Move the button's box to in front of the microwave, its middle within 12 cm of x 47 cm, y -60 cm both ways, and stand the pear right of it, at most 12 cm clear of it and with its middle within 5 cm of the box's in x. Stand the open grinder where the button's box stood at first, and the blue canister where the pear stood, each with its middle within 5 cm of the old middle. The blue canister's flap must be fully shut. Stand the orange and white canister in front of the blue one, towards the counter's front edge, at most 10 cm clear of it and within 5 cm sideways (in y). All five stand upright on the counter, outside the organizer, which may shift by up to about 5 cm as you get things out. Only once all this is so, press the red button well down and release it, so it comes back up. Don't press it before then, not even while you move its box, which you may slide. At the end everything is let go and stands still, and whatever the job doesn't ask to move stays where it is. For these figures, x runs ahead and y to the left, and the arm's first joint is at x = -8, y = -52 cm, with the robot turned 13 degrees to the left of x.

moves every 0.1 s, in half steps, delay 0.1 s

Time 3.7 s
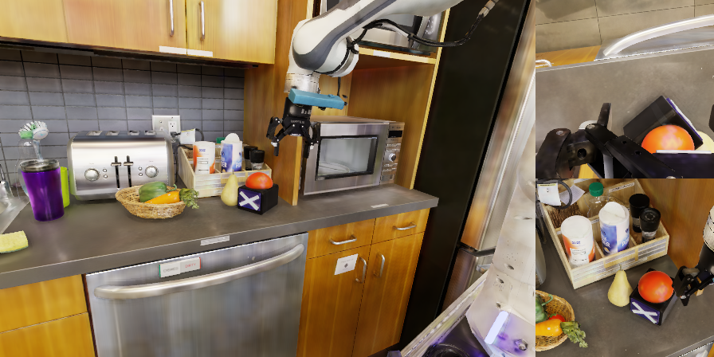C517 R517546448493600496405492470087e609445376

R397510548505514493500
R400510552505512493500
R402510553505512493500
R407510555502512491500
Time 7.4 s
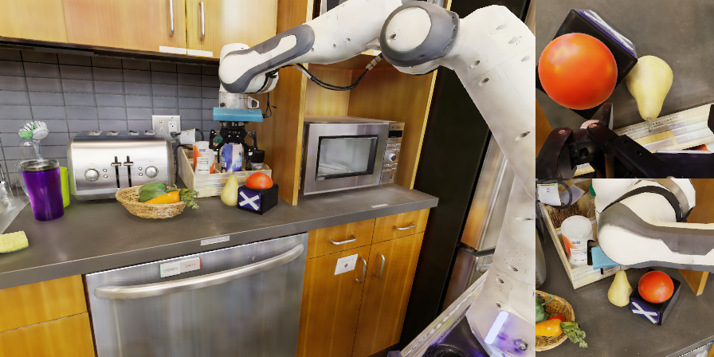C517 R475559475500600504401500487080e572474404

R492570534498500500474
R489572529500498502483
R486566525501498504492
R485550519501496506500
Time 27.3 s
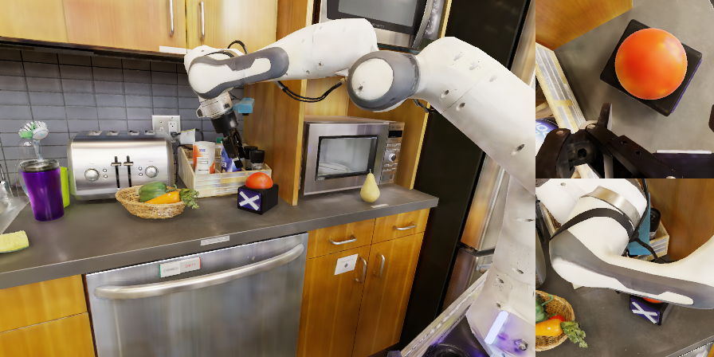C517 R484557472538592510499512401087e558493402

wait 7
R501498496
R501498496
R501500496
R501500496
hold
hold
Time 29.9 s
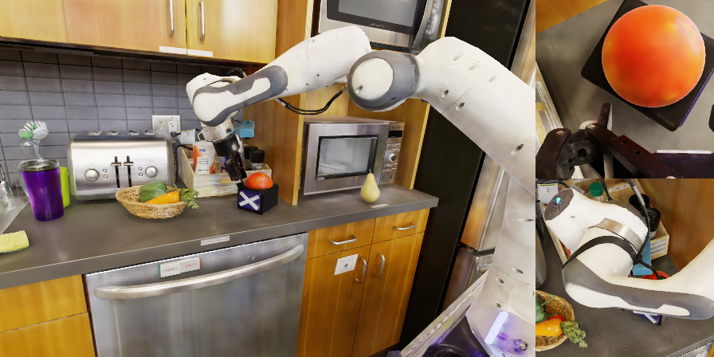C517 R486576471539591509502509400087e559493403

R513562506505506503500
R527536501507512505500
R538516497509520504500
R548502487511526506500
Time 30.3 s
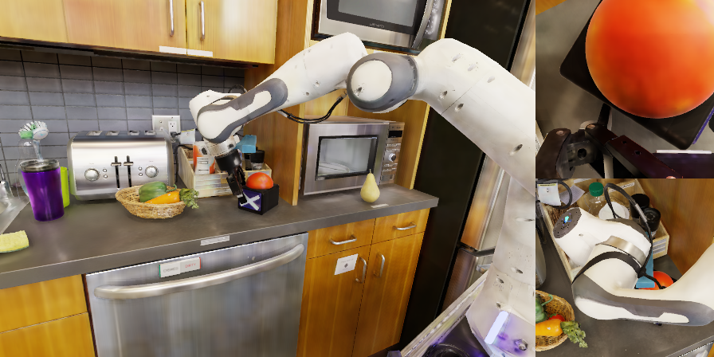C517 R488586471539592509500509400087e559492404

R553494482511530506500
R557494477511532506500
R558494474511532506500
R558496474509534506500
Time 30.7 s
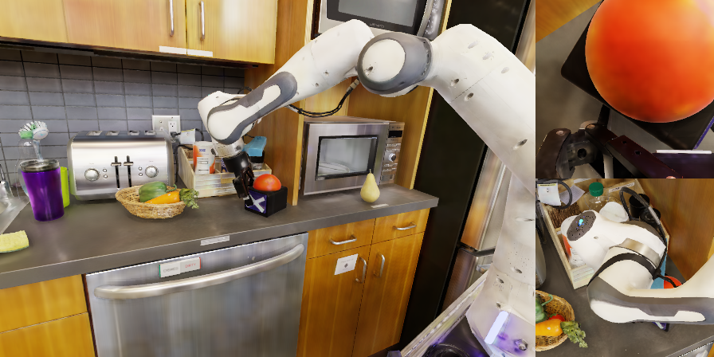C517 R495586468539592508488513402087e563484402

R556496475509534506500
R541498482507526507500
R534498485507524507500
R528498488507522507500
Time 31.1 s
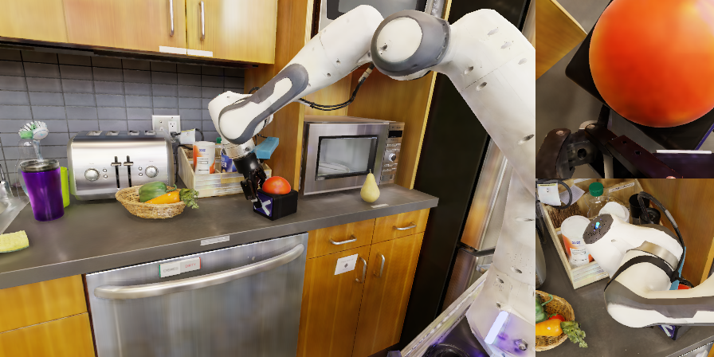C517 R503586465540592506477516404087e568477400

R525500491507522507500
R519500494507520507500
R514500497505518507500
R512498498505518507500
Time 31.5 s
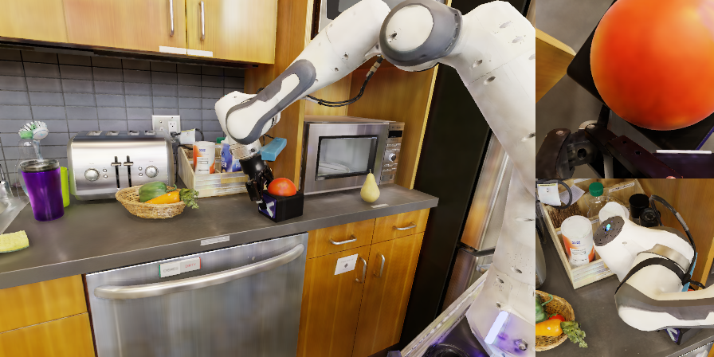C517 R507586462540592505470518406087e570473399

R510498498505516507500
R510500498505516507500
R508500500507516507500
R503500504505514507500
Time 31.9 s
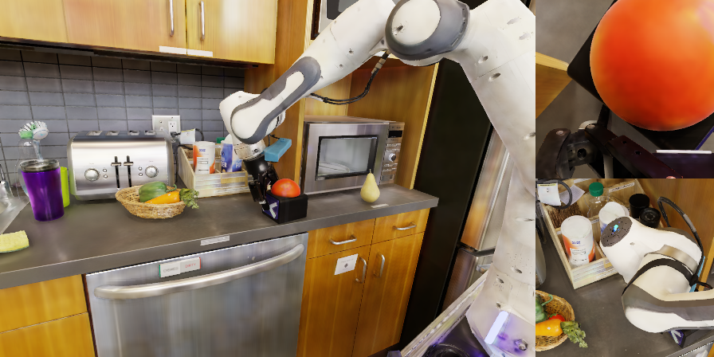C517 R510586461539592504465519408087e572470398

R499500506505512505500
R493498507503510506500
R490500510503508506500
R488500511503508506500
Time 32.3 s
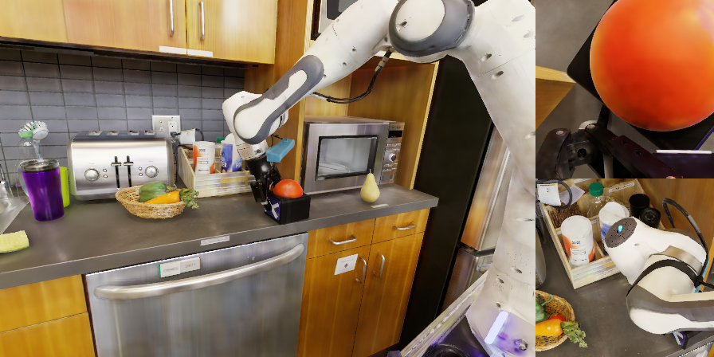C517 R512586460539592503463519409087e573469397

R488500511505506505500
R490500510505506505500
R491500506
R492500502
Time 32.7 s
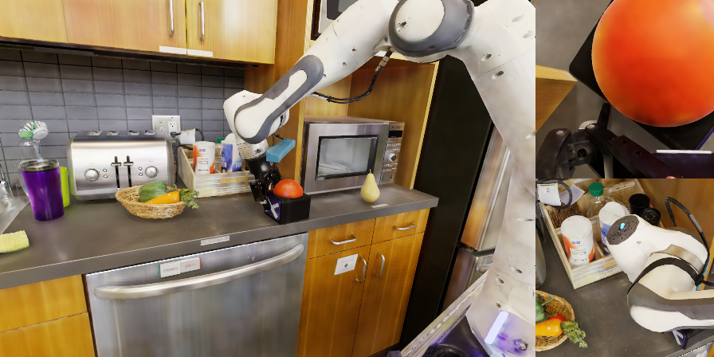C517 R511586461537593503460519411087e573469397

R496500501
hold
hold
hold
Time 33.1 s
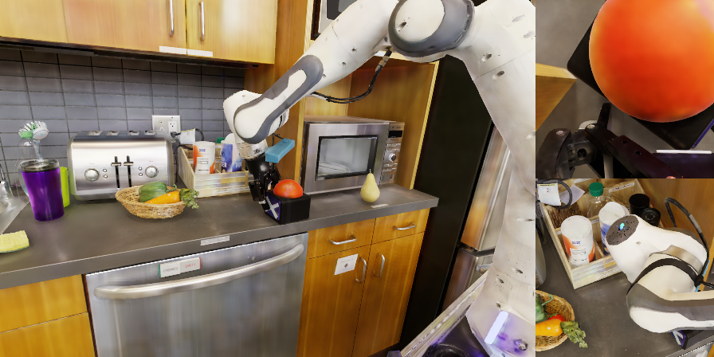C517 R510586461537593504459520411087e573469397

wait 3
R490500492500488500500
R483498485502478500500
R475498478504464497500
R473496479507452497500
R475494478509444496500
R477492478509440496500
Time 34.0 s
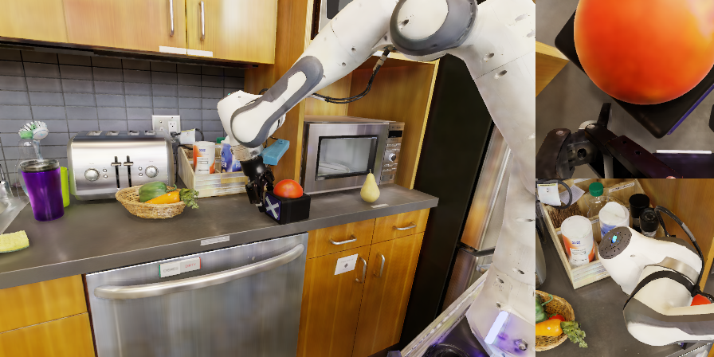C517 R506586458535593511472522407087e572468394

R480490479509440496500
R480488481507440497500
R480488481507440497500
R480488481509440494500
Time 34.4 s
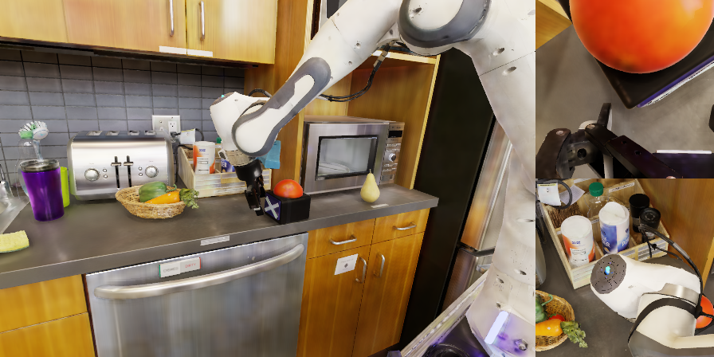C517 R501586455531592525498527404087e572466390

R494490479509440494484
R503492475509442494484
R519492474507448497461
R530492476506454497470
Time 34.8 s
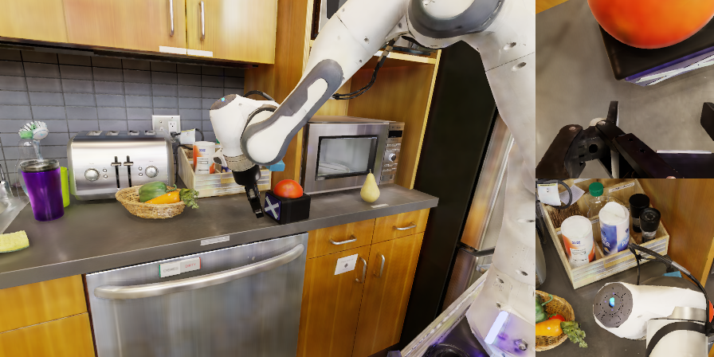C517 R498586452524590536523531408072e575463387

R549490491504464497477
R564488506504474497486
R577486528504482497495
R586486543502488498500
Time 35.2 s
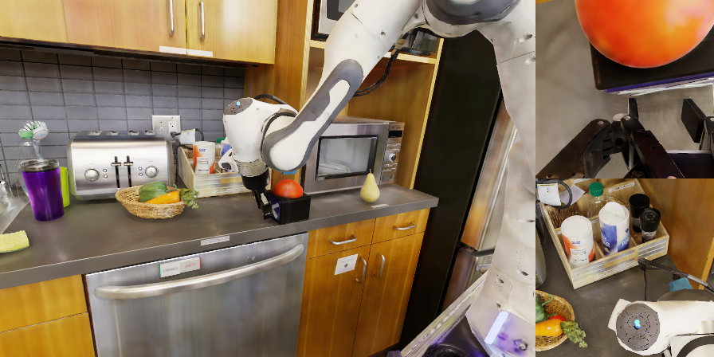C517 R504587449519589541536532413045e580459385

R588488554502490498500
R591488558502490498500
R592488554502484498500
R593488547502480498500
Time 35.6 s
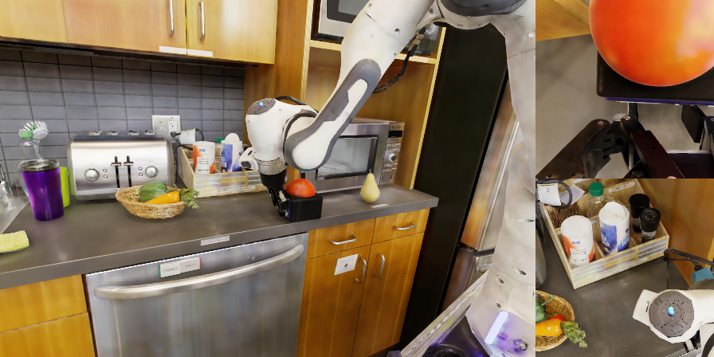C517 R516587456518589541538532413045e586455386

R594488543502478498500
R595486539502478498500
R595486541502480498500
R594486543502482498500
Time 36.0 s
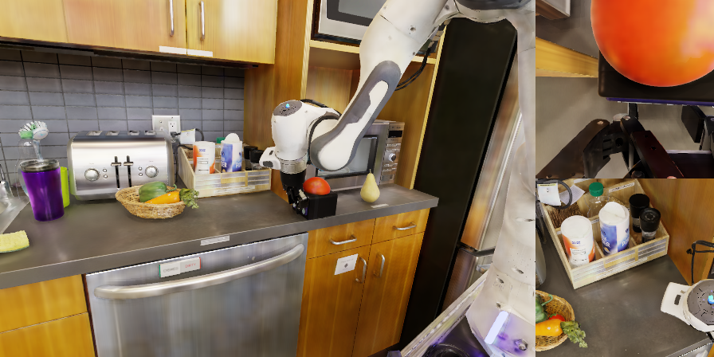C517 R529587462515589542544532416045e592452386

R566486534501486496500
R560486535501490496500
R550484535503490495500
R548486538504490497500
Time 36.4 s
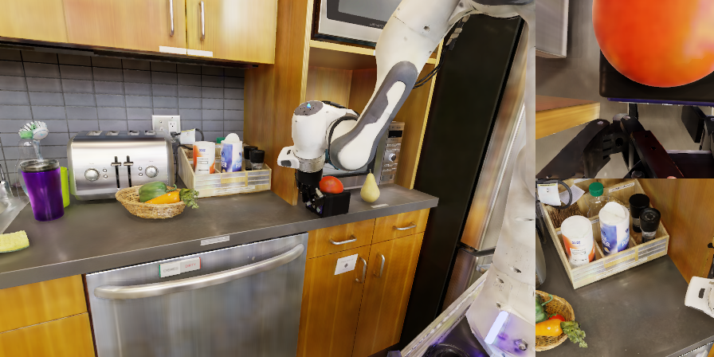C517 R540587467514590542546532417045e598450387

R537486532504492497500
R534488530504492497500
R530486529503492495500
R528486527503492495500
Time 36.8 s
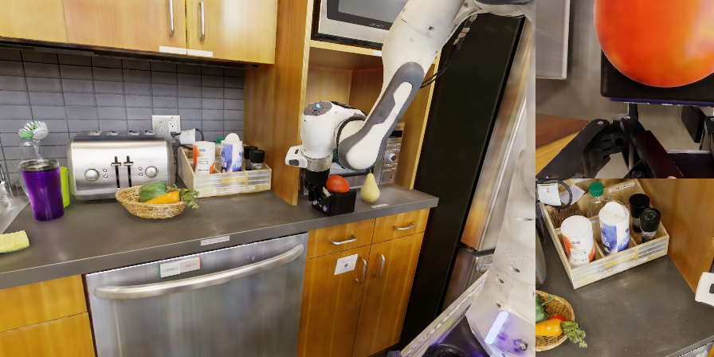C517 R545587469513590542546532417045e600450387

R528486527503492495500
R521488524504492497500
R521488524504492497500
R521488524504492497500
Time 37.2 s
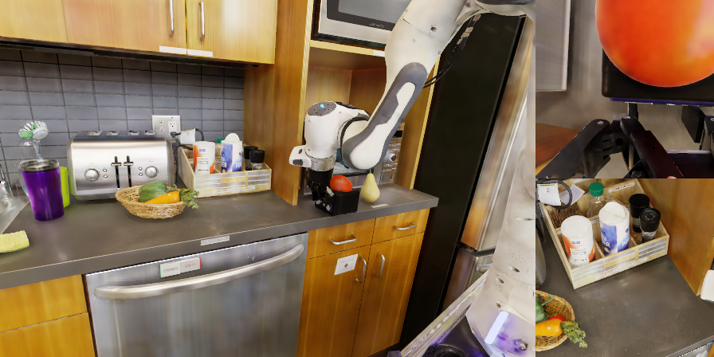C517 R548587471513590542546532417045e601449387

R521486524503492495500
R521486524503492495500
R519486525503492495500
R514486522503492495500
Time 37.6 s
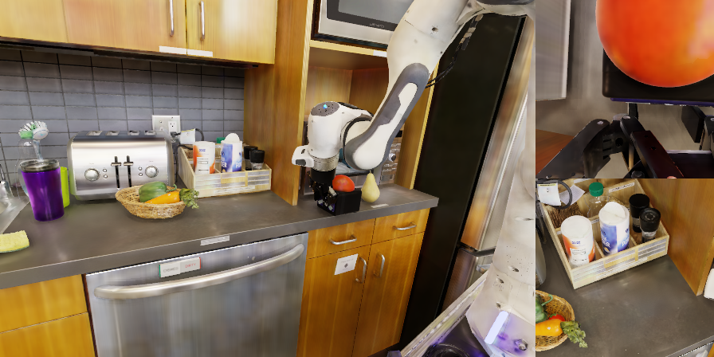C517 R550587472513590542546532418045e601449387

R512486520503492495500
R510486518501492496500
R508488519504492497500
R507488517504494497500
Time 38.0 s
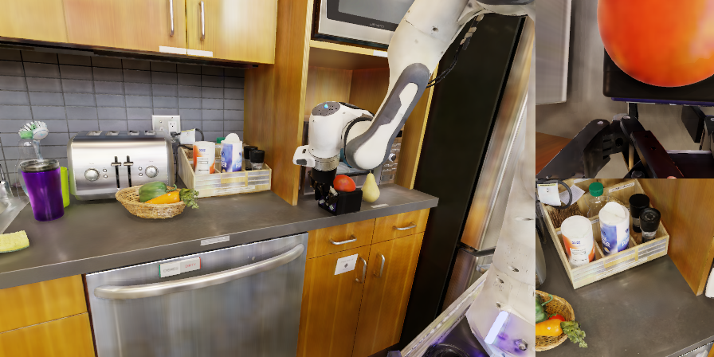C517 R550587472513590543547532418045e602449387

R507488515502494498500
R504490511
R499494506
R496498503
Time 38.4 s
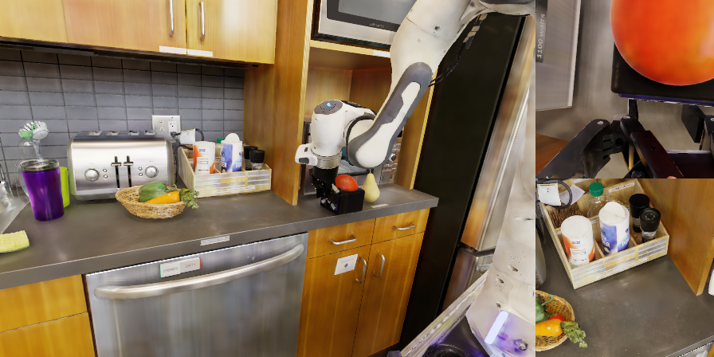C517 R552585475513589544550532419045e603449387

R496502499
R496502499
R496502499
R496502499
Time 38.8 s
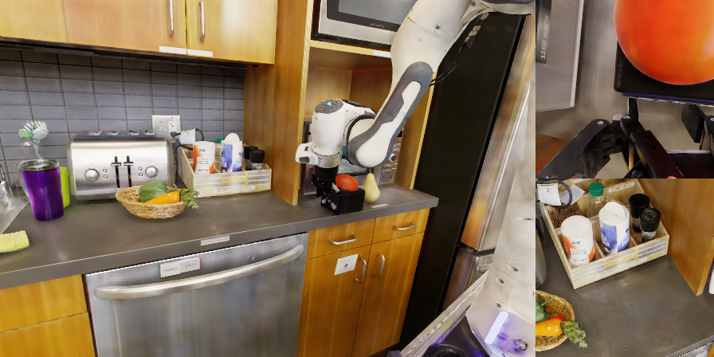C517 R552585475513589544550532420045e603449387

hold
hold
hold
hold
R479492488501508504512
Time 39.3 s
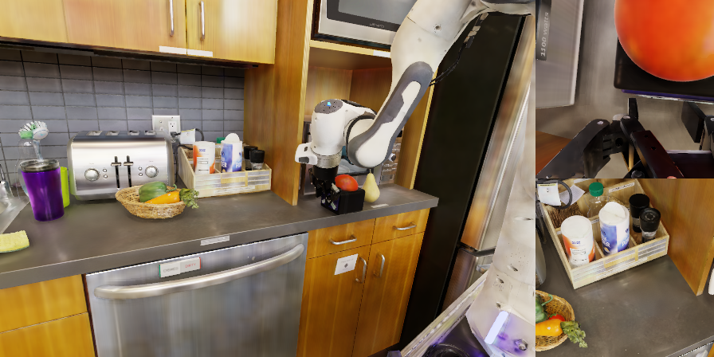C517 R551585474513589544550532420045e603449387

R460484473500516510512
R439472461501524516510
R430462452502528520500
R427452449502532522511
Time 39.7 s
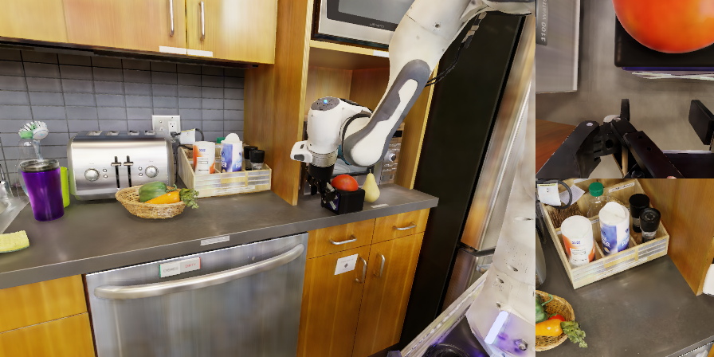C517 R545583471510590542544534417057e603448386

R427448451501536524511
R430444456501540526509
R433442460499542529500
R437440467500544531511
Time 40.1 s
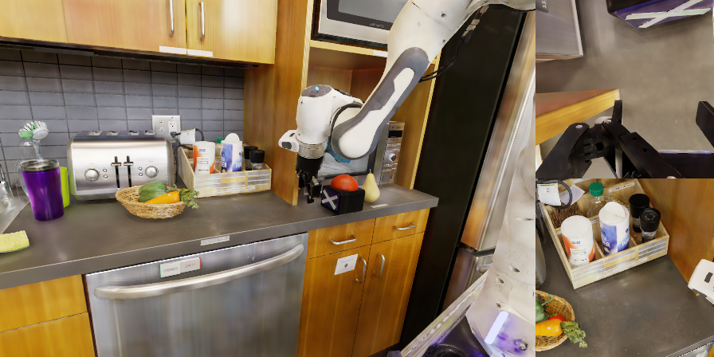C517 R533577465504591541525539412068e604447382

R439440471500546533511
R442440476500548533509
R443442480500548533500
R444444482498548533500
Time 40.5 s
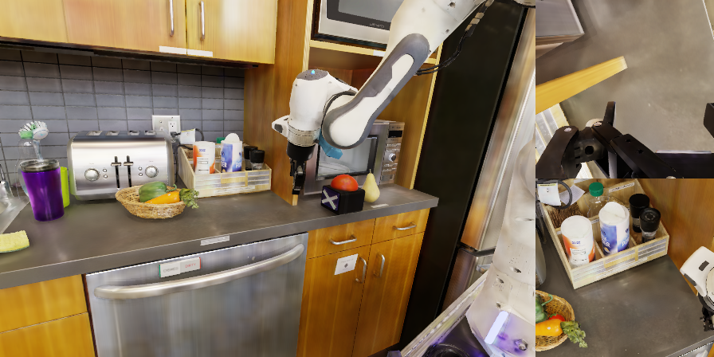C517 R523568461496591541500541409079e606446379

R444444484498548533500
R443446489498548533508
R442446493498548533508
R439448500499548535506
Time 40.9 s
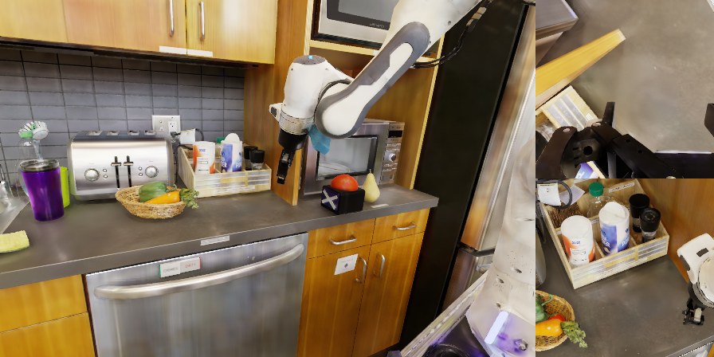C517 R514560460489590543473539412084e607446378

R438450508497548535500
R434452519497546535500
R430454528497546537500
R426460541497544537500
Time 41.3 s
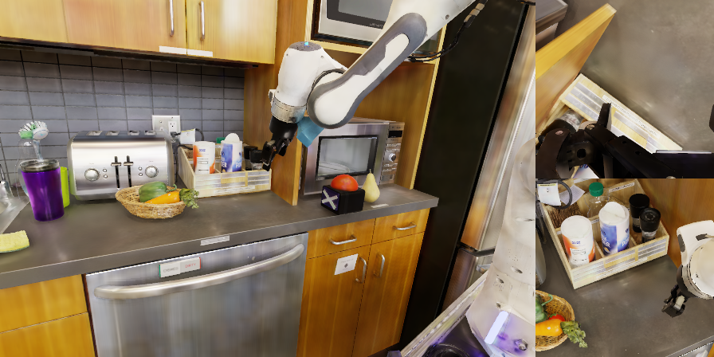C517 R506551462483588545448531421087e606446377

R422468550497544535500
R420478560496542533500
R418482569498540533500
R419486577498538533500
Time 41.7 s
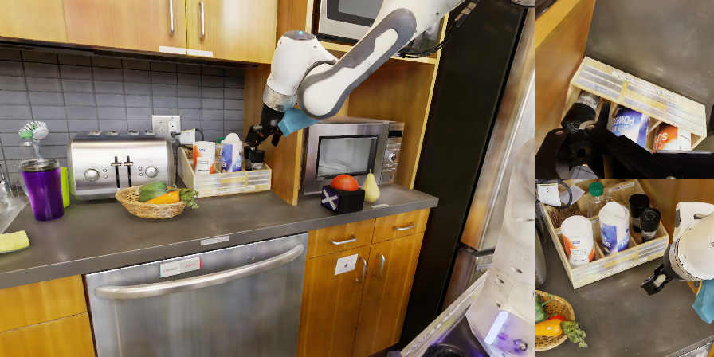C517 R497544468478584549428520433087e603447379

R420486583498538531500
R423490586499534527500
R423490588499530525500
R426496590500524520500
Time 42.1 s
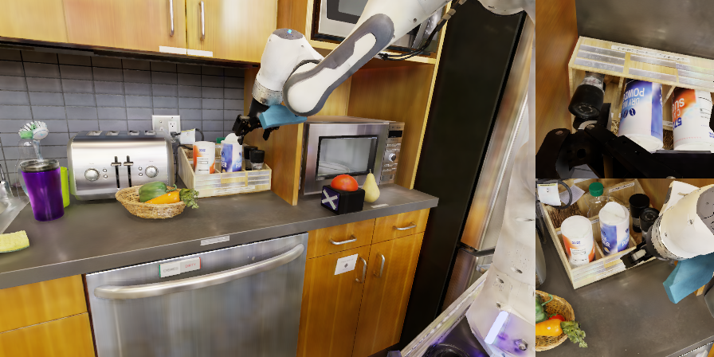C517 R489539479475581553416509447087e596450384

R428500589499520518500
R444506570500514512500
R449510565500510508500
R454512560499508506500
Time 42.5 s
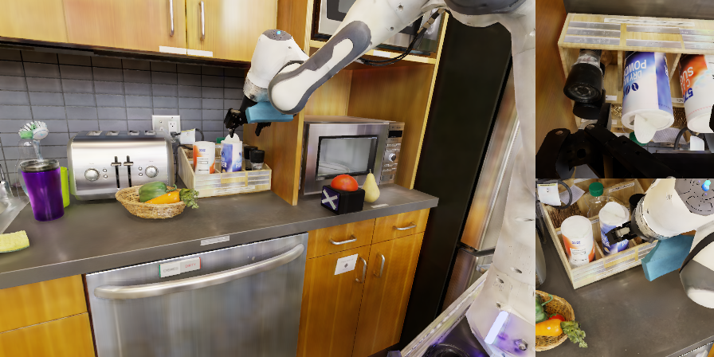C517 R481537489474580555411502454087e590454389

R458512555499506504500
R463512550
R467514541
R472514534
